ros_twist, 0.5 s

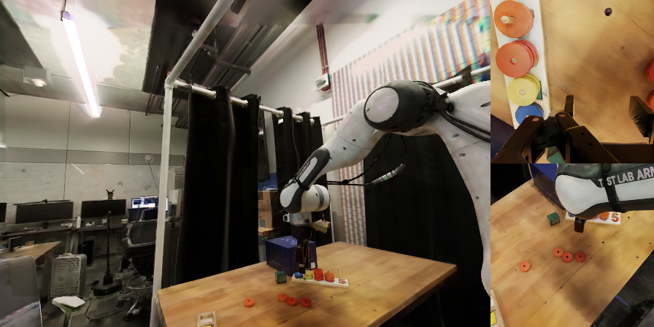R 575 -12 79, -1 2 -100, -64 77 2, 54. Camera -84 503 379, 90 -40 14, -40 -92 -5

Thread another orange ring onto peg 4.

twist: {linear: {x: -0.002, y: 0.113, z: -0.020}, angular: {x: 0.00, y: 0.00, z: -0.04}}
gripper: {position: 0.054}
